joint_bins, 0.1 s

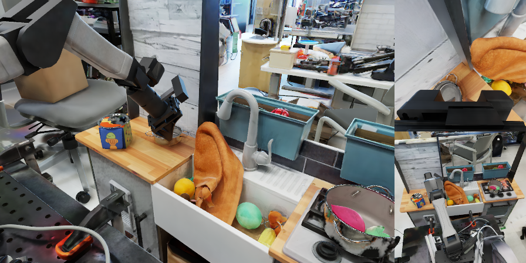R joints 14 167 129 -19 22 50, 607 119 204, 59 -24 -78, -60 -77 -22, 27. Camera 117 -406 599, 68 56 -47, 64 -77 0

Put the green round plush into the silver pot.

127 117 119 127 128 128 93
